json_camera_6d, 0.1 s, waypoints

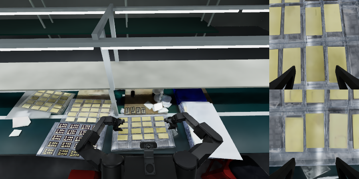R 339 365 1163, -38 64 67, -3 -73 68, 64. L -128 378 1157, 58 56 60, 1 73 -68, 65. Camera 1256, -1 -68 -73
{"right": {"position": [0.339, 0.365, 1.163], "rotation": [-0.924, -0.242, -0.297, -0.030, -0.728, 0.685], "gripper": 0.064}, "left": {"position": [-0.128, 0.378, 1.157], "rotation": [0.817, -0.398, -0.418, 0.007, 0.730, -0.683], "gripper": 0.065}}

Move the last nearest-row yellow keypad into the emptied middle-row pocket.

{"done": true}
